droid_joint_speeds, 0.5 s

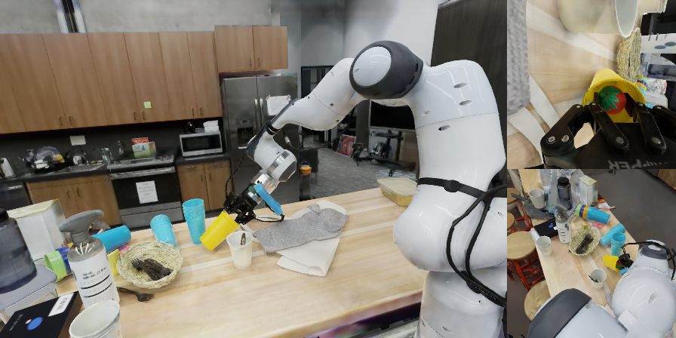R joints -11 18 33 -122 64 130 -36, 360 -496 82, 81 13 -57, 57 9 82, 46. Camera 444 220 470, -26 -93 -27, -95 29 -8

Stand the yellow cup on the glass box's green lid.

[0.00, 0.00, 0.00, 0.00, 0.00, 0.00, 0.00, 0.94]
